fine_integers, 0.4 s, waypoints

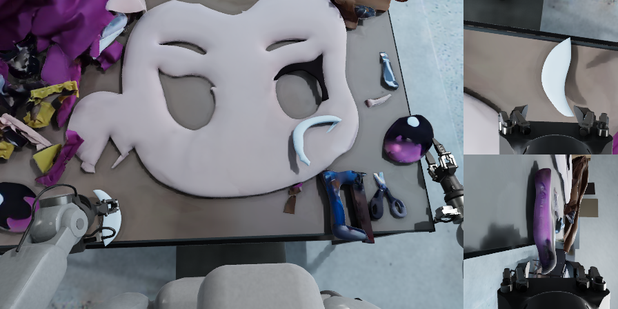R 463 -667 21, 97 11 -23, 22 7 97, 61. L 284 351 121, 26 4 -96, -14 99 0, 76. Camera 120 -5 1076, 30 -1 -95, -3 -100 0
46323,-66719,2059,12764,14905,11324,6117,28403,35057,12086,-2070,28691,268,7557

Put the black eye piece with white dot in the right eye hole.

48776,-66151,3134,12734,15055,11241,2082,28411,35050,12089,-2063,28692,273,7616
